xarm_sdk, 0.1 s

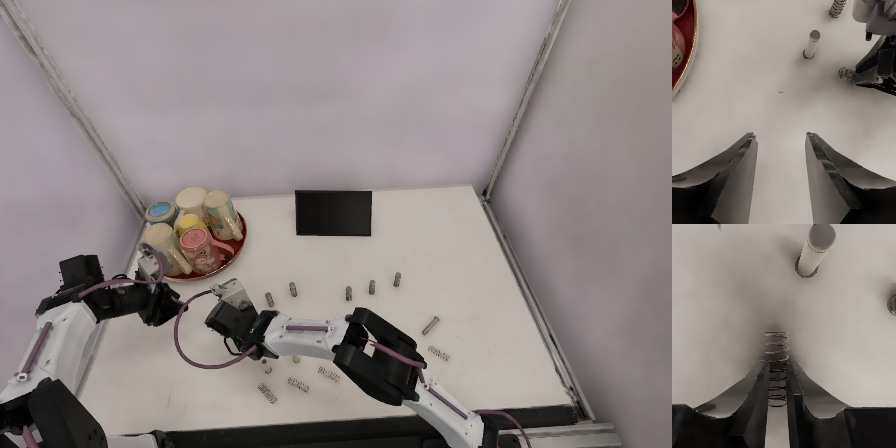R 293 180 19, 61 35 -71, 51 -86 1, 14. L 317 310 148, 53 -64 -56, -76 -65 2, 36. Camera -105 -46 859, 66 -1 -75, -5 -100 -3
right.set_servo_cartesian([292.8, 180.5, 18.6, 179.3, -44.5, 30.9])
right.set_gripper_position(137)
left.set_servo_cartesian([316.7, 310.4, 148.5, 177.6, -56.0, -47.6])
left.set_gripper_position(357)

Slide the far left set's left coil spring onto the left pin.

right.set_servo_cartesian([290.6, 148.7, 40.5, 178.8, -44.0, 39.3])
right.set_gripper_position(0)
left.set_servo_cartesian([316.7, 310.4, 148.5, 177.7, -56.0, -47.6])
left.set_gripper_position(360)
